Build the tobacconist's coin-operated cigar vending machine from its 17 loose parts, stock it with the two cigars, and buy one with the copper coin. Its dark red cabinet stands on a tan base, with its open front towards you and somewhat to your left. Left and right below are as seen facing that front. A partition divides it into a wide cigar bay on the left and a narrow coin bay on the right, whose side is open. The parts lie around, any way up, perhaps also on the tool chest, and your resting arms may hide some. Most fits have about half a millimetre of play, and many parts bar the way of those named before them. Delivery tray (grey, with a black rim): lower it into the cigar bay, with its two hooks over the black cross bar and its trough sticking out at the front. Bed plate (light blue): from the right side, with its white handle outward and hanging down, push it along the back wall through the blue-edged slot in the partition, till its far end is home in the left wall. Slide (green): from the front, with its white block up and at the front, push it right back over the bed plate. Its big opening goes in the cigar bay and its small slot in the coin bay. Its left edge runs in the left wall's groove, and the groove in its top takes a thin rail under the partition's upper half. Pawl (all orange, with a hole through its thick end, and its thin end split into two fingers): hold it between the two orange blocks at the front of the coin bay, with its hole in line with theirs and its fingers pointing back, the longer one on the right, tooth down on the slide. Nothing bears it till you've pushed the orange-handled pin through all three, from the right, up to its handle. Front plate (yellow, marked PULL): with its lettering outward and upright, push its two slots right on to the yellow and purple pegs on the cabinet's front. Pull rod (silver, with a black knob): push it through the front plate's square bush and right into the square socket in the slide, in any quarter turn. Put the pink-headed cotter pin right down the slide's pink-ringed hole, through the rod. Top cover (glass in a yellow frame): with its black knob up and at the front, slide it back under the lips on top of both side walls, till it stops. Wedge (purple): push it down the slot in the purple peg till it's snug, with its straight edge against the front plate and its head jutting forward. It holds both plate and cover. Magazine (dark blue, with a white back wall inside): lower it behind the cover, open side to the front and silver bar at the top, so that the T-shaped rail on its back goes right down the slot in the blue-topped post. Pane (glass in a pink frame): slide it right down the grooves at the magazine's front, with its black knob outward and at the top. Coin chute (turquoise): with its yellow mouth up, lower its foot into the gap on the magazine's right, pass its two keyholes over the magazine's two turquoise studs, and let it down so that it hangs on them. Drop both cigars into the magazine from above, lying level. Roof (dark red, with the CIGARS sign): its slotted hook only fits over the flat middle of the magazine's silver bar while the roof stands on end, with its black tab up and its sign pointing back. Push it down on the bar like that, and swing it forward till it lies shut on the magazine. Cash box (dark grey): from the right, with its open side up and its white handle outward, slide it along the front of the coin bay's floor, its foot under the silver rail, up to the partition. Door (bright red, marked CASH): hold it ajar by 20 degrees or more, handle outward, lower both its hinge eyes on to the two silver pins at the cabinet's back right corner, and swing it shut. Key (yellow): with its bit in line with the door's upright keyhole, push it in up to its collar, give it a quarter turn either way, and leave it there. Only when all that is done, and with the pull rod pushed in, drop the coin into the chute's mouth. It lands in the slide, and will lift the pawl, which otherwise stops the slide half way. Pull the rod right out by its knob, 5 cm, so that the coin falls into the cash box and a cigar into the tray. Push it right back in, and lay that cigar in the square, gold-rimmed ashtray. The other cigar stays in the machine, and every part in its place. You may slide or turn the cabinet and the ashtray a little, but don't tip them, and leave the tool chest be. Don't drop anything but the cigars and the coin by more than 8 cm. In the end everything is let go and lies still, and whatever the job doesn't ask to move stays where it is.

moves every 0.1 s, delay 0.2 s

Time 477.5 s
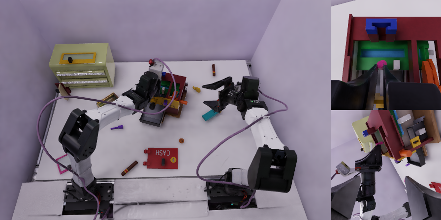C560 R552684379440548564518586453075 L500699404527545585595499470010

L503484508508498497491
L503484508508498497491
L502484508508498497491
L502484508508498497491
L502485507507498498491
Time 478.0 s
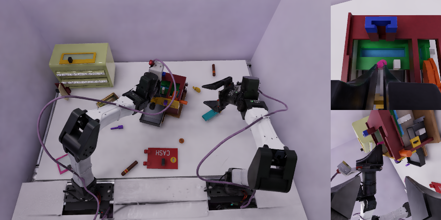C560 R552684379440548564518586453075 L500699404527544586595499470010

L503486506506498498491
L502489504504499498491
L502493503503499499491
L500495502
L500497501
